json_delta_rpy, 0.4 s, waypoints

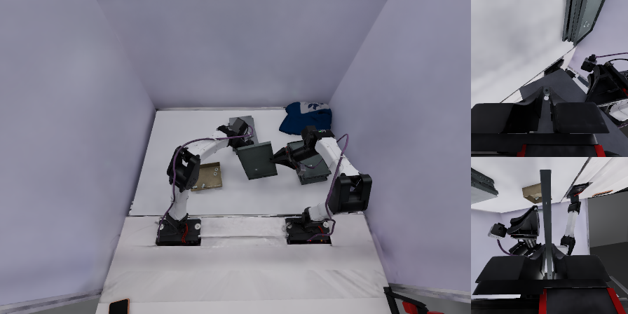R 237 -130 235, -10 81 -58, -99 -1 15, 12. L 267 -68 152, -19 -71 -68, 10 -70 71, 15. Camera -167 40 969, 50 -1 -87, -1 -100 0

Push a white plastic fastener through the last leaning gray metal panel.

{"right": {"position": {"x": -0.7, "y": -0.6, "z": -0.2}, "rotation": {"roll": -0.5, "pitch": 0.3, "yaw": 0.0}, "grip": 0.00}, "left": {"position": {"x": 0.1, "y": 5.5, "z": 1.1}, "rotation": {"roll": 0.3, "pitch": 0.1, "yaw": 0.1}, "grip": 0.00}}
